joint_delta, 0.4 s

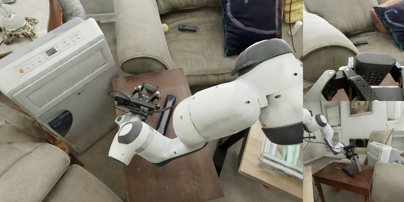R joints 50 72 -17 -73 -45 89 -33, 566 132 163, 12 -98 -15, -99 -12 -3, 54. Camera 378 522 890, 19 -41 -89, -90 -43 0

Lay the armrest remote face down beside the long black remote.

R500514501507503478487459
